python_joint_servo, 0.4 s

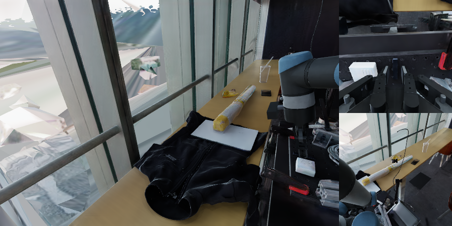R joints -213 -94 161 -145 -98 -33, 192 -9 142, -26 0 -97, 0 -100 0, 26. Camera 265 581 510, 56 -72 -42, -81 -58 -9
arm.servo_j([-3.724, -1.643, 2.818, -2.525, -1.714, -0.571])
arm.gripper.move(0.026)

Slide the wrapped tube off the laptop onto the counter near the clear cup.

arm.servo_j([-3.718, -1.675, 2.805, -2.480, -1.712, -0.566])
